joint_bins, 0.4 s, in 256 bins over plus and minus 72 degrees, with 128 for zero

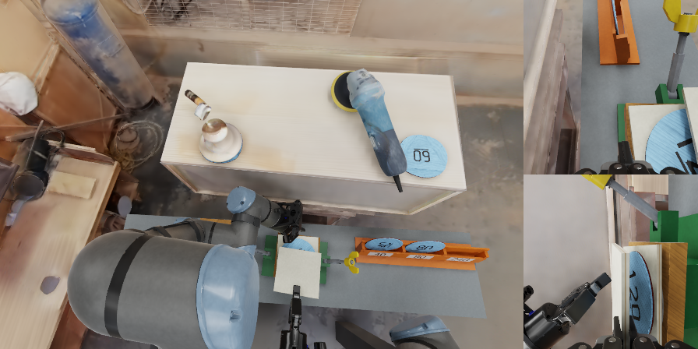R joints 29 -135 -135 -72 34 -105, 221 5 837, 98 -7 -18, -18 1 -98, 7. L joints -95 -125 -129 -19 52 -272, 411 -8 828, -10 -61 -79, -100 7 7, 0. Camera 252 84 1770, 35 5 -94, 6 -100 -3

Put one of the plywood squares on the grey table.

154 129 133 115 152 139 0 128 128 128 128 128 128 0
